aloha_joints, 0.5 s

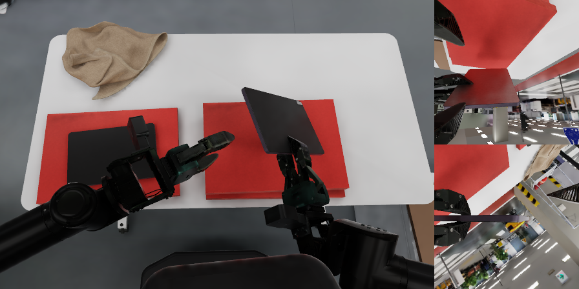R joints -7 -66 61 -146 -11 42 -56, 386 -171 203, 98 12 -17, 21 -63 75, 10. L joints -24 57 -55 -130 133 1 20, 375 -38 217, 43 -82 -37, 14 -35 93, 95. Camera 147 15 884, 33 -3 -95, -3 -100 2
[-0.420, 0.989, -0.963, -2.265, 2.321, 0.020, 0.352, 1.00, -0.116, -1.152, 1.062, -2.546, -0.201, 0.727, -0.986, 0.10]

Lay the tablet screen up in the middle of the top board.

[-0.423, 0.988, -0.956, -2.267, 2.323, 0.015, 0.356, 1.00, -0.242, -1.014, 1.288, -2.399, 0.137, 0.984, -0.910, 0.00]
